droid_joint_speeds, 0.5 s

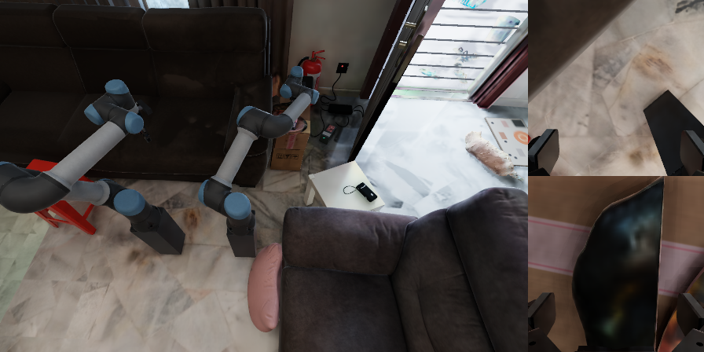R joints -208 -24 34 -107 -86 57, 871 -533 481, 14 1 -99, -98 -10 -14, 85. L joints -205 -116 117 -90 -91 18, 328 242 740, -3 0 -100, -68 -73 2, 85. Camera -481 -388 1698, 53 2 -85, 4 -100 0

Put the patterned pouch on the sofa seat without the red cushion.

[0.00, 0.00, 0.01, -0.01, 0.00, 0.00, 0.00, 0.00, 0.00, 0.00, 0.00, 0.00, 0.00, 0.00]
